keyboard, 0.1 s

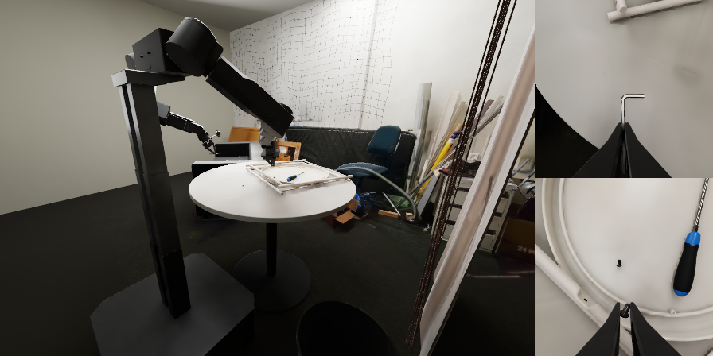R 33 304 1188, 17 90 40, 95 -3 -32, 9. L -352 262 1349, 48 87 11, 22 0 -98, 3. Camera 409, 0 31 95, 100 0 0

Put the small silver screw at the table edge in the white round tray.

R> d6 f17 w6 i1 e1 x9 L> x3
